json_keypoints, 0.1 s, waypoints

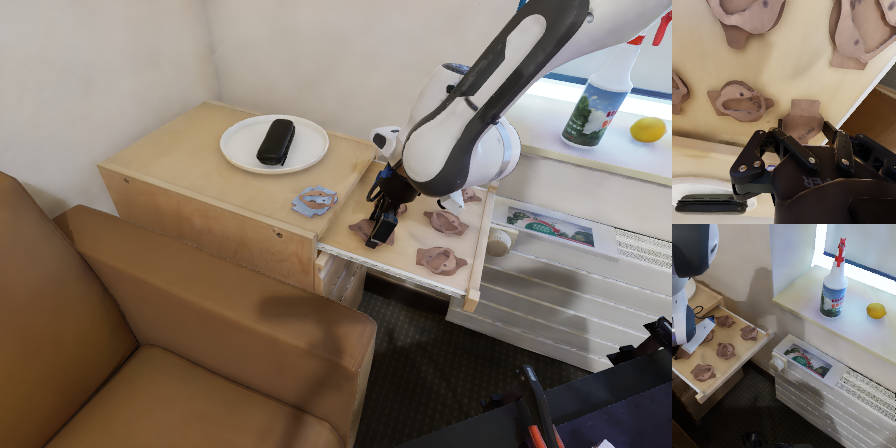R 548 202 -28, 8 26 -96, -92 40 3, 73. Camera 45 432 492, 70 -21 -68, -24 -97 5
{"arm": {"points": [538.3, 171.0, 87.9, 590.3, 183.2, -29.2, 504.8, 220.1, -26.3]}}

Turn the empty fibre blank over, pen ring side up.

{"arm": {"points": [527.0, 150.3, 77.3, 580.8, 187.8, -30.3, 510.0, 216.5, -28.5]}}
